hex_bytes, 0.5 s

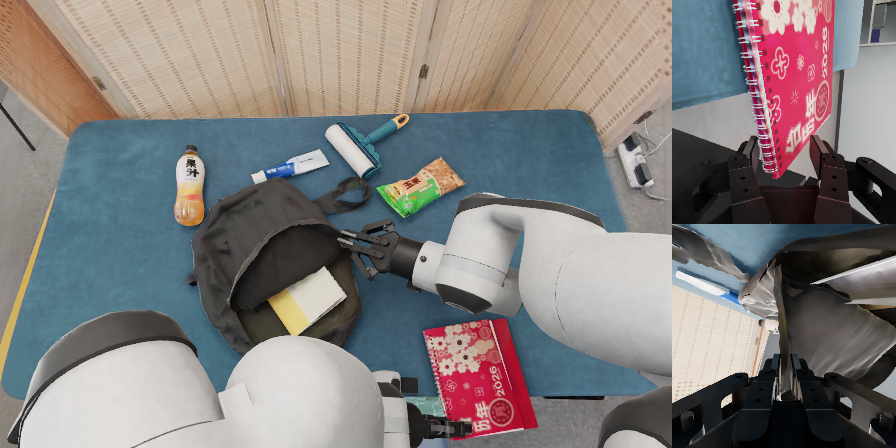R 9 734 283, -85 30 43, -39 18 -90, 9. L 208 842 -64, 84 54 -5, 54 -84 -2, 45. Camera 863, -2 92 40, 100 2 0

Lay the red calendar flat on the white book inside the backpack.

56367589D6DBA979C3FFF7F88017F87F880A7F5FFF
